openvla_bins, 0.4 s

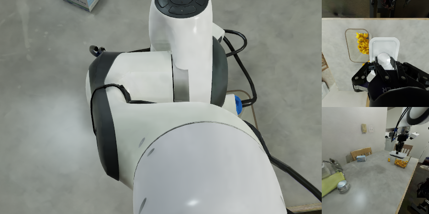R 33 0 882, 2 40 92, -99 14 -3, 49. Camera 1014, 0 -42 -91

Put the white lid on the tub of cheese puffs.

127 127 128 128 129 127 25
